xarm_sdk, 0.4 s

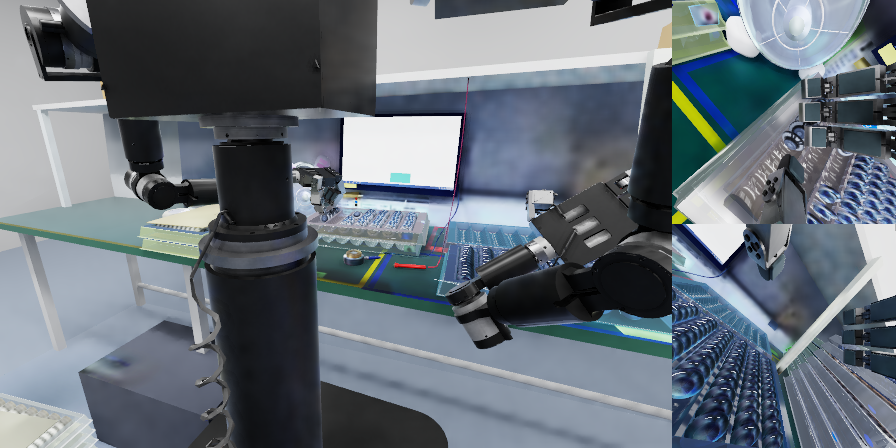R 344 -467 205, 94 -1 -35, 1 100 0, 114, tips -112 -40 144, -162 -174 131, -137 -196 130, -109 -214 123. L 588 198 85, 4 14 -99, 100 4 5, 23, tips -111 69 128, -98 98 119, -72 114 123, -50 134 118. Camera -409 -269 353, 88 38 -28, 39 -92 -1
right.set_servo_cartesian([344.3, -466.8, 204.9, -179.5, 69.7, 179.9])
right.set_gripper_position(850)
right.move_thumb(-111.9, -40.4, 144.1)
right.move_index(-161.5, -173.7, 130.5)
right.move_middle(-136.7, -196.3, 130.2)
right.move_ring(-109.4, -214.5, 122.9)
left.set_servo_cartesian([588.4, 197.8, 85.5, 177.2, -7.9, 92.7])
left.set_gripper_position(172)
left.move_thumb(-111.4, 69.4, 127.8)
left.move_index(-97.9, 98.0, 119.1)
left.move_middle(-71.9, 114.2, 123.5)
left.move_ring(-50.5, 134.4, 117.9)

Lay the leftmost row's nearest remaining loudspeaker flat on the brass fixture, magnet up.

right.set_servo_cartesian([344.4, -464.4, 205.5, -179.7, 69.7, 179.8])
right.move_thumb(-111.8, -40.4, 144.1)
right.move_index(-160.8, -172.9, 130.9)
right.move_middle(-136.6, -196.1, 130.4)
right.move_ring(-109.0, -214.0, 123.2)
left.set_servo_cartesian([604.9, 199.9, 68.5, 177.2, -7.9, 92.7])
left.set_gripper_position(127)
left.move_thumb(-111.4, 70.3, 127.0)
left.move_index(-94.3, 93.6, 118.6)
left.move_middle(-68.3, 109.1, 120.8)
left.move_ring(-46.8, 128.9, 115.2)
